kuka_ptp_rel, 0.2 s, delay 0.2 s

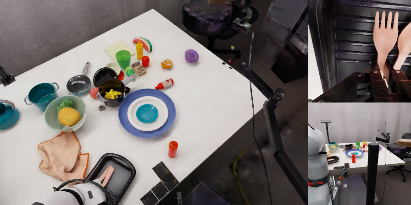R joints 98 37 -64 -155 39 166 62, 405 56 21, 18 -35 -92, 89 47 0, 12. Camera 142 11 857, 43 -34 -83, -63 -78 -1

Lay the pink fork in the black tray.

PTP_REL {A1 2.40, A2 -0.03, A3 -2.51, A4 -0.22, A5 -0.73, A6 -1.59, A7 0.32}
GRIP(27.3)
